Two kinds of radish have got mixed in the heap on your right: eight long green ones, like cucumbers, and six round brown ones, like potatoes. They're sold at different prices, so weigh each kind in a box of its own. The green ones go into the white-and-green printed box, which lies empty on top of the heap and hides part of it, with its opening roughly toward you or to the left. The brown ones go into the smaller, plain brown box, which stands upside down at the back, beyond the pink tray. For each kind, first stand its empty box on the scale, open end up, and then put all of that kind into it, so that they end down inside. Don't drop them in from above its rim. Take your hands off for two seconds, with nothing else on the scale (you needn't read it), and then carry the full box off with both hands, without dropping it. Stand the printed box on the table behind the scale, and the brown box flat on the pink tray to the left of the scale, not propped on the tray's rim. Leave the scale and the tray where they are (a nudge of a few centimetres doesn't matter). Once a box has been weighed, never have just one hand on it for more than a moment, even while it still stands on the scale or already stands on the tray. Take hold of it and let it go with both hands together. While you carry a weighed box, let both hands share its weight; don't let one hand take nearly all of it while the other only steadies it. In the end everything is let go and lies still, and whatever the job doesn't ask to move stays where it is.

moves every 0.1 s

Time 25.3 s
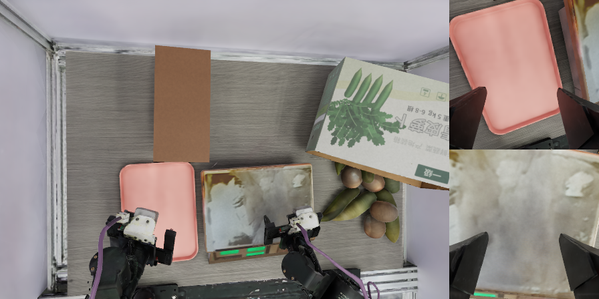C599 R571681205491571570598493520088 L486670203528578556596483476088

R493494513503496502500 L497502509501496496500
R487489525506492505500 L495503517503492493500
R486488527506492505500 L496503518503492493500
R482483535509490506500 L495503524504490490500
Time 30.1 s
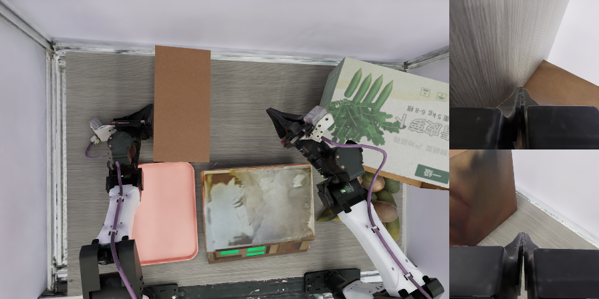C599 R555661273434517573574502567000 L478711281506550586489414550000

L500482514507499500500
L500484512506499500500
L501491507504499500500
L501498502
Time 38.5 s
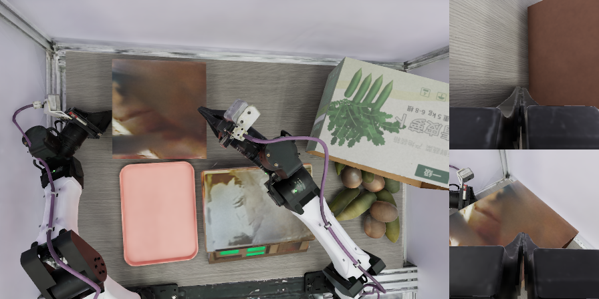C599 R512651272422517560561502579000 L452710276548534581559419499000

R499504500 L485494494502491504500
R500504501 L487495495501493503500
R500504501 L489495496500494502500
R500504500 L491495497500495502500
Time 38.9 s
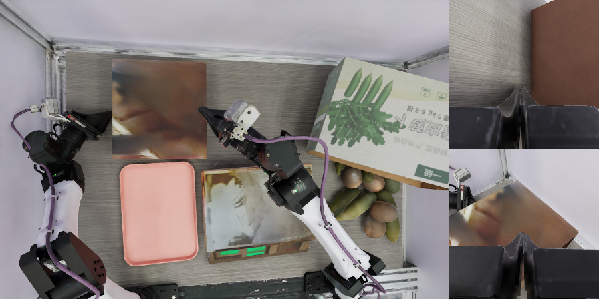C599 R512651272422517560561502579000 L451710276544533583560420500000

R499504500 L492495496500496502500
R499504500 L492495496499496502500
R499504500 L492495496499496501500
R499503500 L493495497499497501500
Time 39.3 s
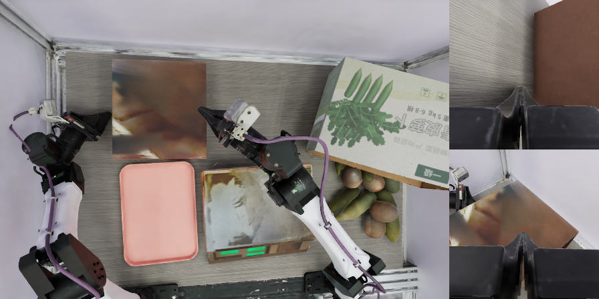C599 R512651272422517560561502579000 L449710275541534585561421502000

R500503501 L496495498
R500503501 L500496499
R500502501 L503496500
R499502500 L504496500
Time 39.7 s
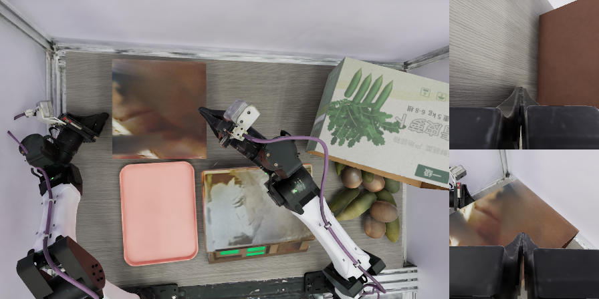C599 R512651271422518560561502579000 L448710275539535585561421505000

L504496501
L504496501
L503496501
L503496501
L502496501
L502497501
L501497500
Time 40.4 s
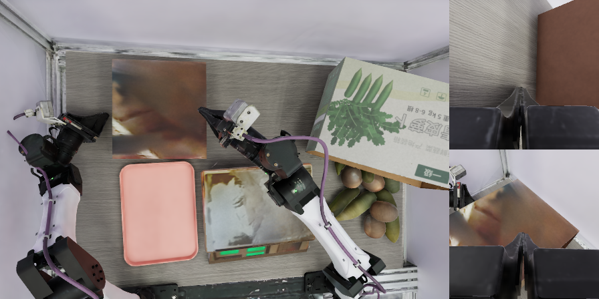C599 R512651271422518560561502579000 L448710275539535585561421504000

L501498501
L500498501
L500498501
L499498501
L499498501
L499499501
L499498501
R508500499504498495500 L498493507504500506500
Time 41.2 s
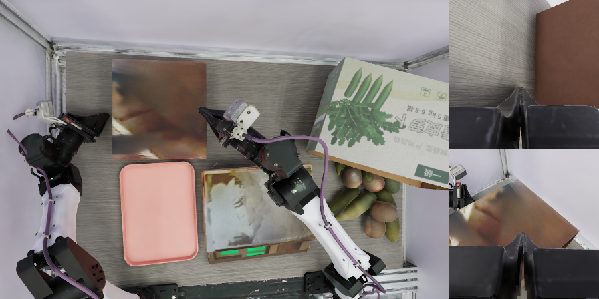C599 R512651271422518560561502579000 L448710275540535585561421503000

R517500497508496490500 L496487512506500511500
R530499493513494484500 L493476520510499518500
R543491489517493480500 L490467527513499523500
R552474487521493480500 L491461532514498527500
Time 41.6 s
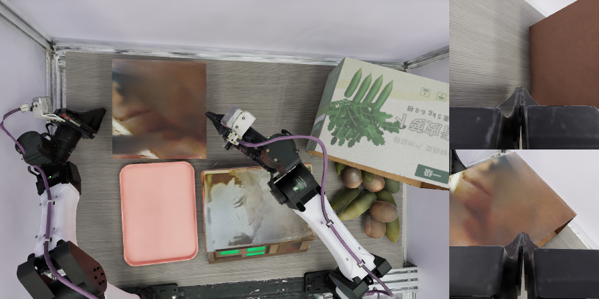C599 R519660270423528557556489582000 L447703279537532587572431495000

R554461486525492481500 L491460533513498528500
R552463483524492482500 L492463532511497528500
R548474482522492481500 L492466531509497528500
R533485486516493486500 L493479521505496521500
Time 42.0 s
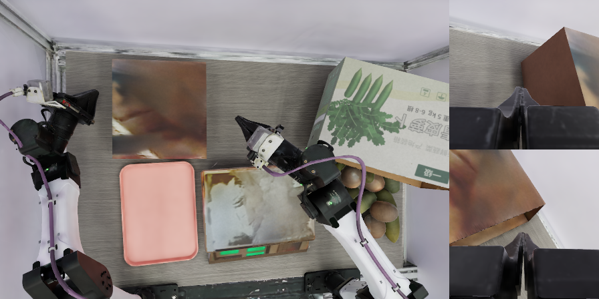C599 R534652266424529558547464580000 L446690288530528591587453486000

R532491487514494486500 L494479520503496521500
R534494486514494486500 L496477521502496522500
R530495486511495488500 L495480520501496518500
R534488485513495488514 L500475522502496520500
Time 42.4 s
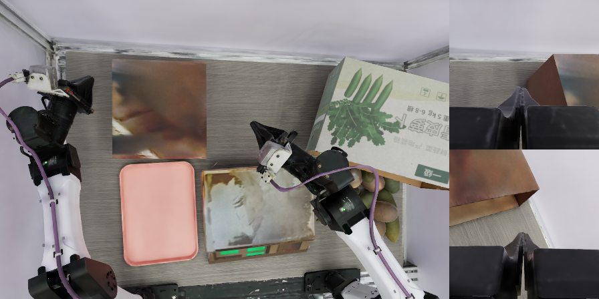C599 R543654264425534558538451578000 L447682294525528593594471484000

R535484484515495488509 L504478522500495521500
R530489483512495489508 L502485518499495519500
R532490483513495489511 L509483520499495520514
R534490484514494488513 L513489520498494521512
